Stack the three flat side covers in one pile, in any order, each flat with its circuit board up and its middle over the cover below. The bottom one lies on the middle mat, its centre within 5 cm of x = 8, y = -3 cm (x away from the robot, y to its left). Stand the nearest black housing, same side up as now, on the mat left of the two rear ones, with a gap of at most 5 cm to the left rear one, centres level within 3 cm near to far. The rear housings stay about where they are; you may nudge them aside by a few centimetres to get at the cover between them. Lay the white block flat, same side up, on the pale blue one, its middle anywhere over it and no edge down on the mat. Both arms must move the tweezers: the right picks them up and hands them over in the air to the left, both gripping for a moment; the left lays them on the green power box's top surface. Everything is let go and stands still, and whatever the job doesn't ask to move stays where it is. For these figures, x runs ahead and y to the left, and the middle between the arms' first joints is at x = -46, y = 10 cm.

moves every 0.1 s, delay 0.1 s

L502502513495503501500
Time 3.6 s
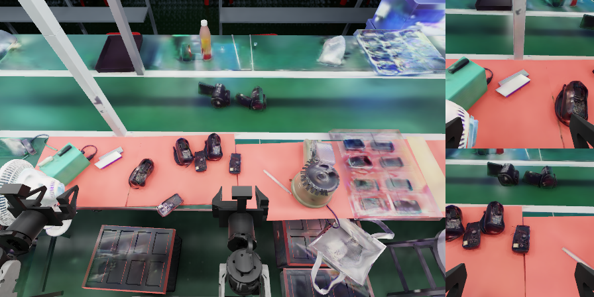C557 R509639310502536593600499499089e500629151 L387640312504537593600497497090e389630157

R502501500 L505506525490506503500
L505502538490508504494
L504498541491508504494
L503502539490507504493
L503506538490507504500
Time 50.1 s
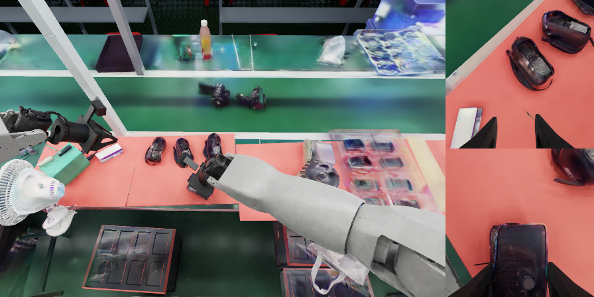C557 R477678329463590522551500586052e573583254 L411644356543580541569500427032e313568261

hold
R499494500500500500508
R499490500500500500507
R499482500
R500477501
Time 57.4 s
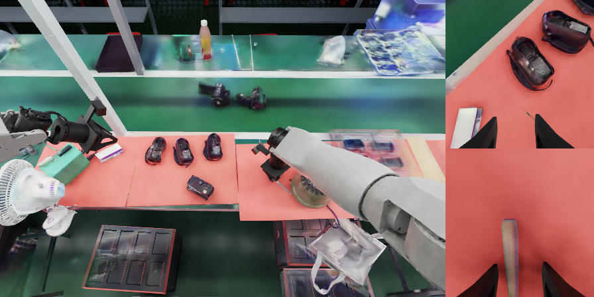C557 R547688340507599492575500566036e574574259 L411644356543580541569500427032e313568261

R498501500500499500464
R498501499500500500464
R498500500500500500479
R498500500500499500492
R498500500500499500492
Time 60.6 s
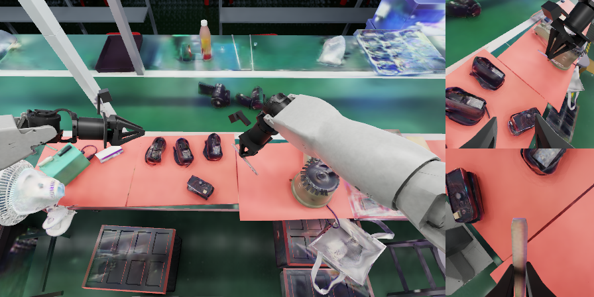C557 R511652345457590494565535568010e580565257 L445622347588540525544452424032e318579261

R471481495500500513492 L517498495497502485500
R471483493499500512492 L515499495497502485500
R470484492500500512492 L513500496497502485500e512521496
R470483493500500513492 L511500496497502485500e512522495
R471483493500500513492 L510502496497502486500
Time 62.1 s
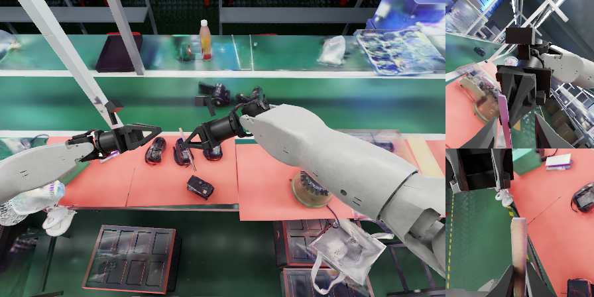C557 R470628339409542494526567569010e577572256 L456618344597483515498430429032e332598258

R493494501500501513492 L500502499
R494496500500500512492 L501501499
R494498499500500512492
R493497499500500513492
R494497499499500513492
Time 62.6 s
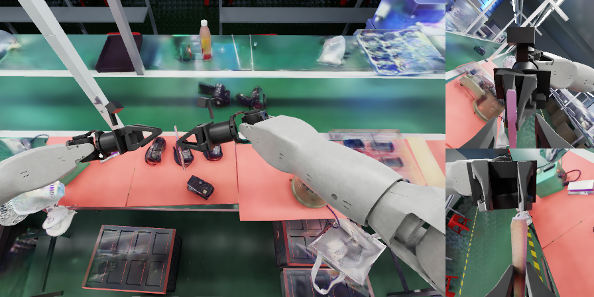C557 R467625339403523494513570570010e575577256 L456619343597483515498430429032e332598258

R494497499499500512492
R494497499500500512492
R497498500500500508492
hold
hold
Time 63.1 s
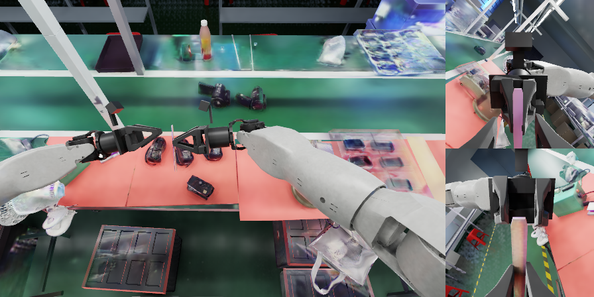C557 R464625338401508494502571570010e573581255 L456619343597483515498430429032e332598258

R501498502
R501497502
R501498502
hold
hold
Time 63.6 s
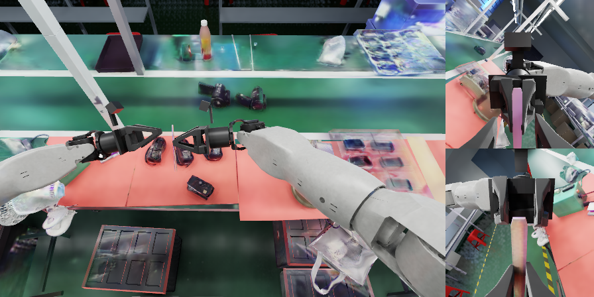C557 R465625338400508494502572570010e572581255 L456619343598483515498430429032e333598258

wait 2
L506501500
L512501499
L515500499
L515499500
L512500500
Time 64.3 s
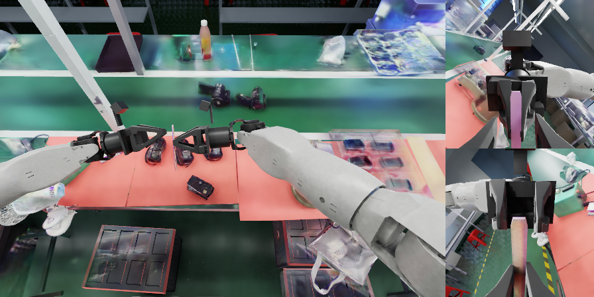C557 R465624338400508494501572570010e572581255 L460619343598483514498429429032e335599259

L509500501
L508498502
L507498502
L507498502
L507498502
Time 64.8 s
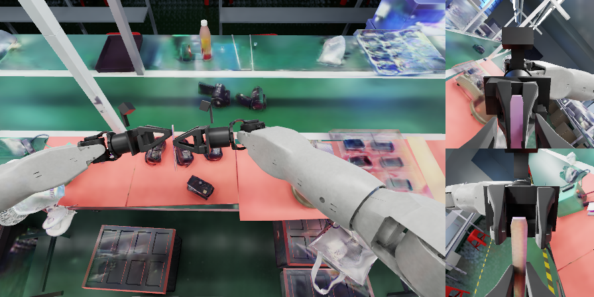C557 R465625338400508494501572570010e572581255 L464620343598483514498429430032e337600260

L507498502
L508497502
L505497502501500500468
L503498501501500500468
L500498502501500500483e502503499
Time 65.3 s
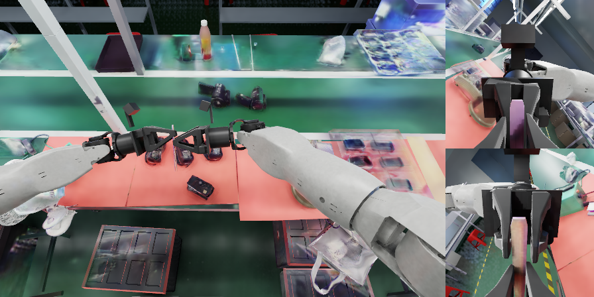C557 R465625338400508494502572570010e572581255 L467620343598484514498429430010e339601261

L500498502500500500491
L500498502500499499491
L500499501500499499491
L500499502
L500499501
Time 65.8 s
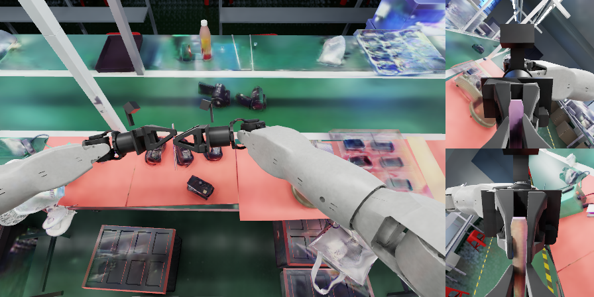C557 R465624339400508494501571570010e572581255 L467619343598484514498430429010e339601261

hold
R500500499500500500514
R500500499500500500512
R501500500500500500523
R501500500500500500515
R512499500500500500508 L487500500
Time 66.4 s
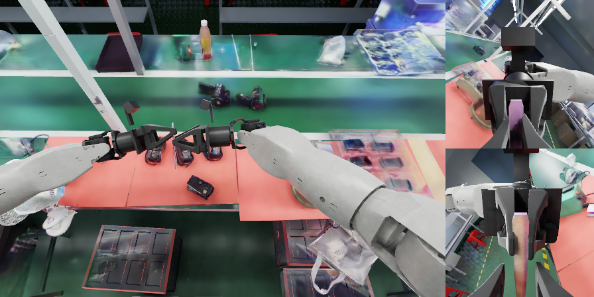C557 R465624339400507494501571570032e573581255 L467619344598483515499430429010e338601260

R523499499 L474500501
R528499499 L464502504503500506491
R529500498 L457506508505499513491
R523500497 L457505510507498517491
R518500497 L459499511508498517491e473480493
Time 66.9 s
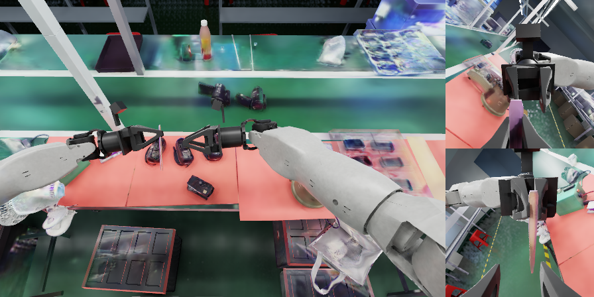C557 R475623337400507494501572570033e576579252 L453622345599495515508434426010e331596258

R513499496 L461497511509499516491e477481493
R511499496 L461503509508499516491
R510500496 L461508509507499517491
R510500497 L461505511507499517491
R509500497 L461501513508498517491
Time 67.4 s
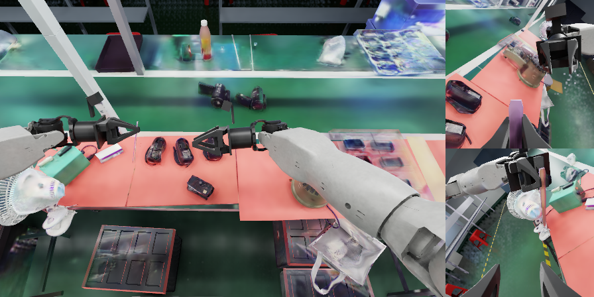C557 R480622336400507494501572570033e579577249 L434624350596523518527452416010e319586256

R508499497 L461499513509498517491
R508500497 L461501512508499516491
R509500497e504502493 L461503512507499517491e487487493
R506500498e502503494 L461503513508498517491e488488493
R503502498 L462502512508498516491
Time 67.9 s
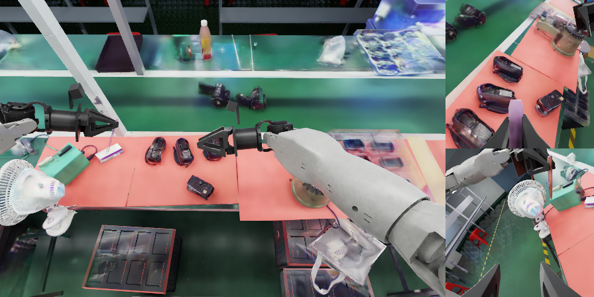C557 R483621336400507495501571571033e581577248 L419625357587544525539473412010e313578254

R501503498 L462507509507499516491
R501502498 L461506511507498517491
L461505512508498517491
L462505511508499516491
L462509509501495515491
